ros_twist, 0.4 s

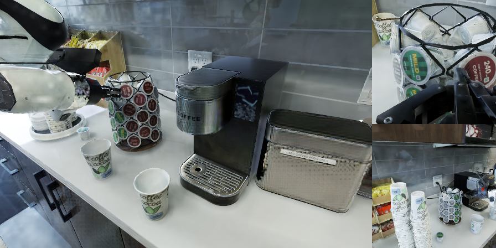R 548 4 250, 88 33 -34, 35 -94 0, 0. Camera 175 -558 474, 70 53 -48, 59 -80 -2

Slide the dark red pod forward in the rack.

twist: {linear: {x: -0.049, y: -0.019, z: 0.017}, angular: {x: 0.00, y: 0.00, z: 0.00}}
gripper: {position: 0.000}
